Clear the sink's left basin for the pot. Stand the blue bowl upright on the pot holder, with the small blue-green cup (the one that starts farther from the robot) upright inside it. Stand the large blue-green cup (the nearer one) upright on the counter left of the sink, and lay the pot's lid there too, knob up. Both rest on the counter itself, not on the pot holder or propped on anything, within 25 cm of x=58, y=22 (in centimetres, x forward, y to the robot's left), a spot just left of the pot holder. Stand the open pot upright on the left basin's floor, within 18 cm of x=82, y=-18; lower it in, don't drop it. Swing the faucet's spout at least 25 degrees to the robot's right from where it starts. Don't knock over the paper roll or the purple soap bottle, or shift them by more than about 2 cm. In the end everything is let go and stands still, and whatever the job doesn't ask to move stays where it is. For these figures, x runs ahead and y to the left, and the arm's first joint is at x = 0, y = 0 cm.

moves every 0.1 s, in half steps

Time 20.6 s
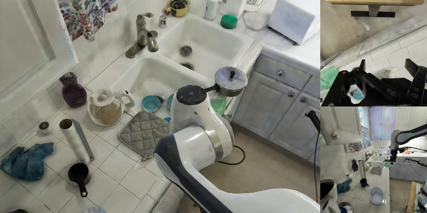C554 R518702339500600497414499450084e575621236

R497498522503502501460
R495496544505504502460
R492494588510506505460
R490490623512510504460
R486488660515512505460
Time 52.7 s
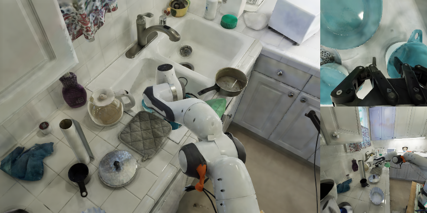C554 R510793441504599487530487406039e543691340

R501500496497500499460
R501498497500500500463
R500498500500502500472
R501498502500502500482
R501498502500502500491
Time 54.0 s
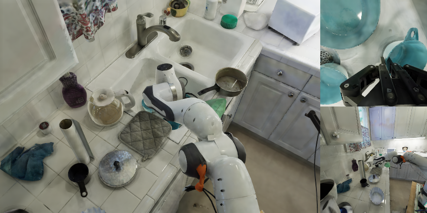C554 R510792440504599486529486405005e543691340

R500504500
R500504500
R500504500
R500504500
R500504500
R500504500
R500504500
R500504500
R500504500
R500504500
R500504500
R500504500
R500480500
R500454500
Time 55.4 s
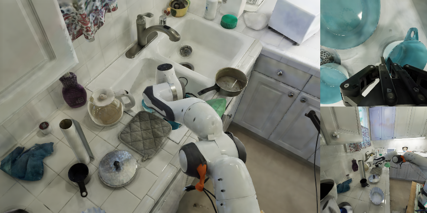C554 R510792440504599487529486405005e543689340

R499412498
R501374496
R498332490503500501496
R499302481503500501496
R500284472503500503496
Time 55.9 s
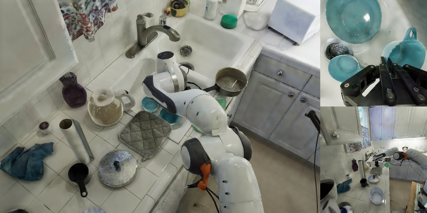C554 R511771445504600494530493405004e544678338

R500278464501500504496
R498280454502500506496
R495286451500502506496
R484302421498508505496
R475314396496514506496
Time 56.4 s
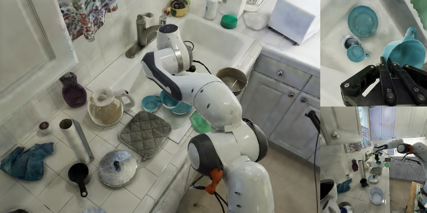C554 R510733443502600502528501404004e547656329

R460358351491526505496
R451396313487534505496
R446442283482540502496
R445474269480542503496
R445492269482544502496
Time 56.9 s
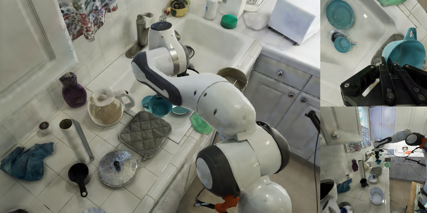C554 R500718416498600495506495400004e548635311

R448500270482546502496
R453498283485542501496
R456494299485540501496
R466490338489532500496
R472488372492524501496
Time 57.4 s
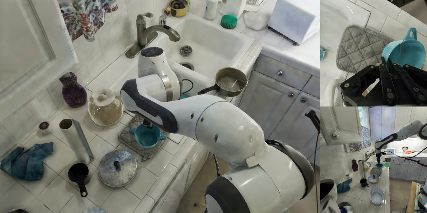C554 R491720384496599487481486403004e549623292

R482486417496514501496
R486484450497508503496
R489484470
R486482480
R486482484
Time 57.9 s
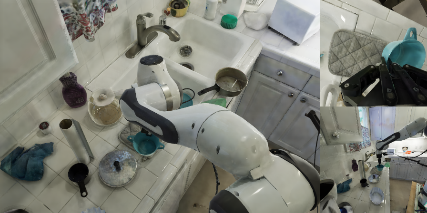C554 R491721377496599486475486404004e550621286

R486480486
R489482487
R491486486
R494490489
R497496492
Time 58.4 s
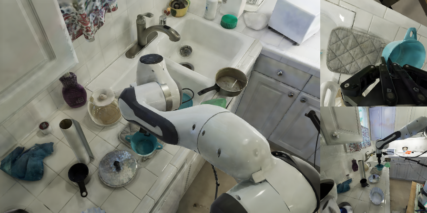C554 R489718376494599486475485404004e550620284

hold
hold
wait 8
R492506484500502500496
R486508462498506501496
R474516422496512499496
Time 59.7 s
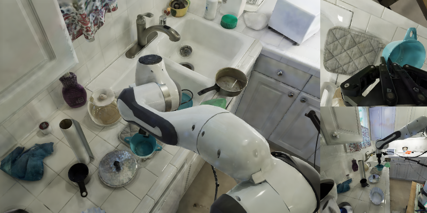C554 R488719373494599484475483405004e550620283

R467522386496518499496
R460524351497524497496
R460524332499528498496
R463526322501530497496
R469530322501532497496
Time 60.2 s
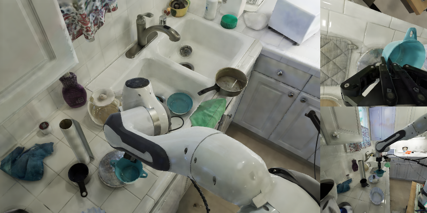C554 R477723347491597477465475410004e550618273

R486560362504528499496
R499588404506522498496
R514596450508516497496
R518594479506512498496
R515574495504510499496
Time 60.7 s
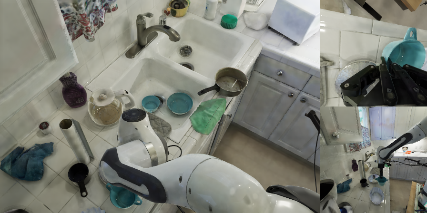C554 R475736332490597478458476413004e550617266

R508560499504508501496
R503540501504506501496
R500526500504506501496
R499516498504504501496
R501510497504504501496
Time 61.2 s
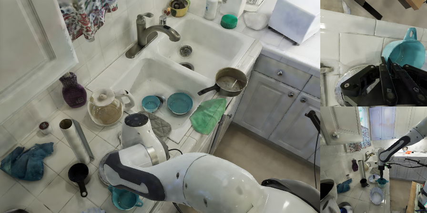C554 R475741332490597478456476413004e549617269

R501510497
R501510497
R503508497
R503506497
R503500497
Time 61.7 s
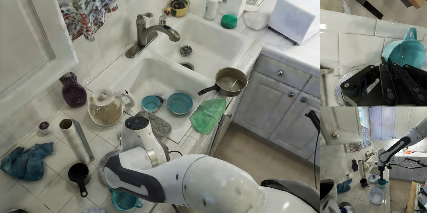C554 R475743332489597480456477413004e549617269

hold
R502496499
R502496499
R502496499
R502496499
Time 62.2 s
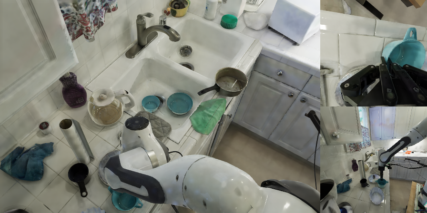C554 R475743332489597480455477414004e549617268

hold
hold
R502500499500500500534
R500500500499500498534
R500500500499500498532
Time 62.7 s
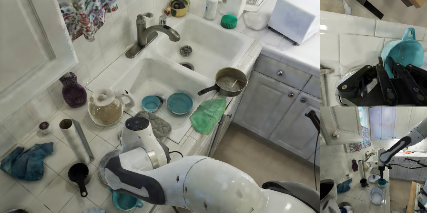C554 R476742332489598480455478414019e550617268

R500502500499500498523
R500502500500500500514
R500502500500500500505
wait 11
R502478506
R506454511
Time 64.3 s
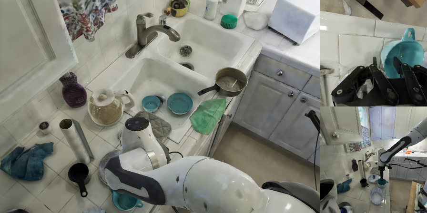C554 R475742332489598481455478414038e550617267

R513414529
R522376547499500498500
R537386595504504494500
R552412636509506490500
R561454667510510488500
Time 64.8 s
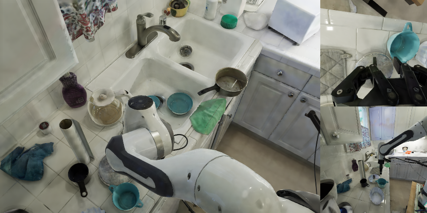C554 R479726345489598486452483414038e552617265

R564486681510510486500
R559506689507512485500
R554516695507512485500
R549516699507512485500
R549516704510512486500
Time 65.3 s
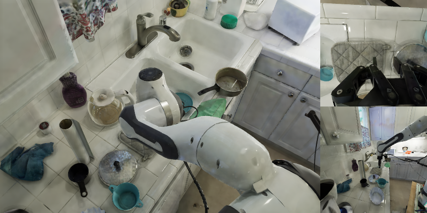C554 R491725376496600495445494417038e550620281

R548514706510512486500
R550512705512512487500
R552516707512514487500
R554520706510514486500
R554536702510514486500
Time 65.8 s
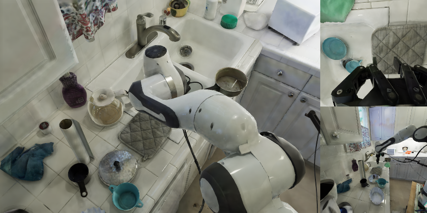C554 R500726410502600505438506422038e548629302

R554554700508512486500
R549584687508512486500
R546608677506510487500
R538638656504508488500
R533656641505506490500
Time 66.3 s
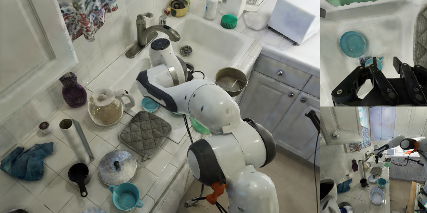C554 R507742438507599510434512426038e544648323

R522672620504504492500
R519680604504502492500
R516670590504502494500
R515656582504500494500
R515620569504500494500
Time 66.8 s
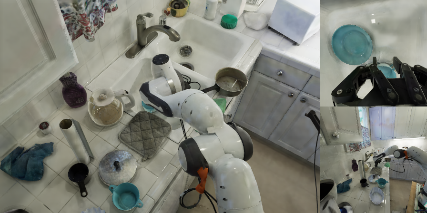C554 R509773450508599509432512427038e541672336

R516590560504500494500
R517552547504498494500
R517524536504498494500
R520506525502496493500
R521498518502496493500
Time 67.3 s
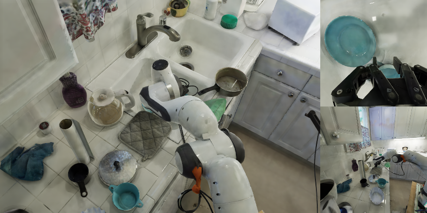C554 R508782455508599511432513428038e540685339

R524498513499496492500
R525502510499498492500
R522504509500498494500
R514504508
R506502504
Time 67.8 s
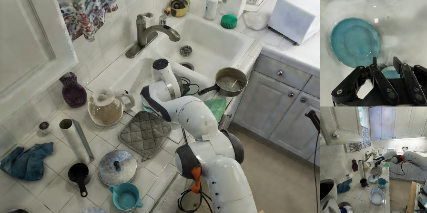C554 R511782457511599511433516427038e540687339

hold
hold
R499496498
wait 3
R508512497
R516526496
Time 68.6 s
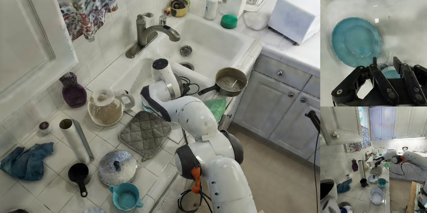C554 R511783457511599512433516427038e540689339

R524542496
R528556496
R532562499
R532564501
R529556502
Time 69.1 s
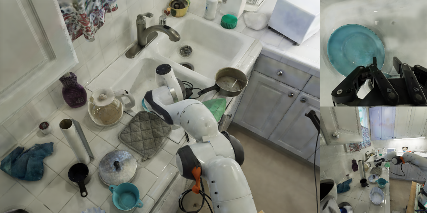C554 R516791456512599510433516427038e541691340

R524550502
R514532503
R508518504
R503508503
R501502504
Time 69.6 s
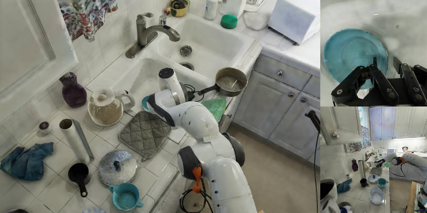C554 R518796456512599510433516427038e542694340

R501502504
R501502504
hold
hold
hold
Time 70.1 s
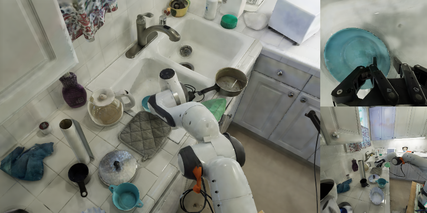C554 R519797457511599512433516427038e542694340

R499498496
R496496495
R496496495
R497494497
R499494496
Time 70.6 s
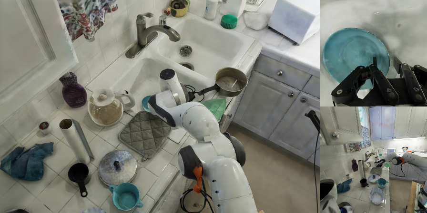C554 R518797456511599512433516427038e542693340

R499496498
hold
hold
hold
R502502499500500500462
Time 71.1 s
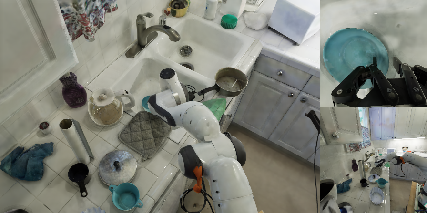C554 R518797456511599512433516427037e543693340

R502500499500500500462
R500500500500500500465
R500500500500500500474
R500500500500500500484
R499504498498500501489
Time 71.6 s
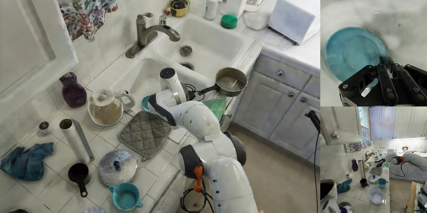C554 R518795457511599512433516427010e543692340

R501510496498500501490
R500512494498500501490
R500512494498500501490
R501512496
R501512496
R501512496
R501510496
R501510496
R501510496
R501510496
R501510496
R501510496
R501510496
R501510496
R501510496
R501510496
R501510496
R501510496
R501510496
R501510496
R486490490
R473472484
R453440477
R435410468
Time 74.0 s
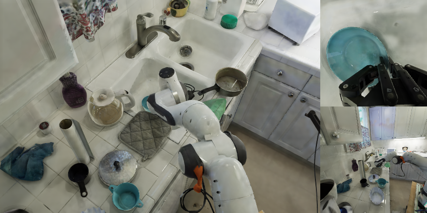C554 R516793456510599512434515426009e542689339

R435368466504500494491
R443336466507500491493
R462308467513500484500
R485290471518500480500
R503278473521500477500
